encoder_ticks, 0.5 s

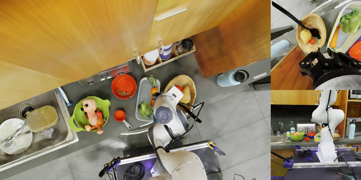R joints -10 -16 -1 -164 -34 163 32, 411 -77 136, 26 -22 -94, 23 96 -16, 37. Camera 406 91 1446, 4 -1 -100, -22 -98 0
1934,1870,2036,185,1661,3899,2408,37

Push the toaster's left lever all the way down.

2016,1959,2051,275,1762,3898,2359,0
